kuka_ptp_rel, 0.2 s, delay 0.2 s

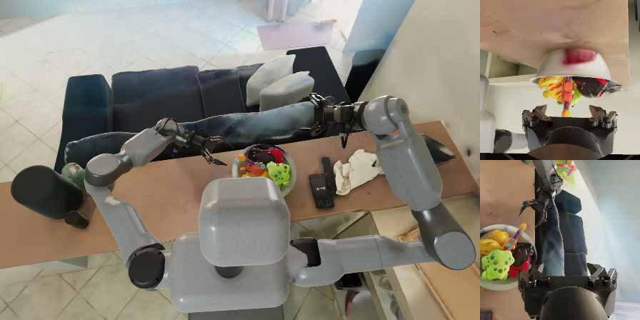R joints 120 18 -119 103 45 -16 -72, 462 -260 424, 53 49 -70, 79 1 61, 89. L joints 151 56 -92 -67 93 23 -78, 462 -14 152, -39 -89 -23, 92 -39 -4, 89. Camera -98 -22 1190, 46 -3 -89, -6 -100 0

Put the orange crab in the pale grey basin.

R: GRIP(89.4)
L: PTP_REL {A1 -2.97, A2 -1.17, A3 -0.68, A4 -0.69, A5 -1.09, A6 -2.99, A7 -1.62}
L: GRIP(89.2)
